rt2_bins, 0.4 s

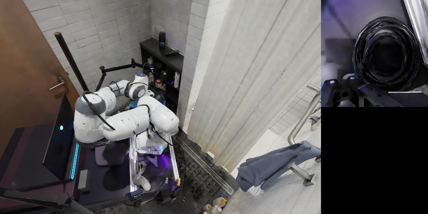R 91 -227 36, 9 21 -97, 93 -36 1, 87. Camera 53 470 986, -9 -62 -78, -99 15 0

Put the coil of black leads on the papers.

0 128 128 120 128 128 128 0
